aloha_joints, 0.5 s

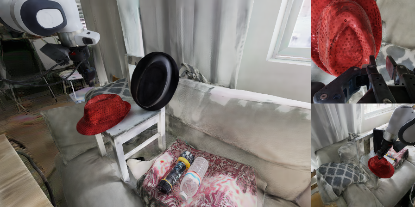R joints 7 10 16 -147 16 169 12, 464 202 456, 17 18 -97, 7 98 20, 23. Camera 160 -414 658, 68 57 -46, 62 -79 -6
[0.121, 0.182, 0.285, -2.563, 0.272, 2.956, 0.212, 0.27]

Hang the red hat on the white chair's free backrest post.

[-0.049, 0.479, 0.438, -2.476, 0.359, 3.235, 0.061, 0.27]
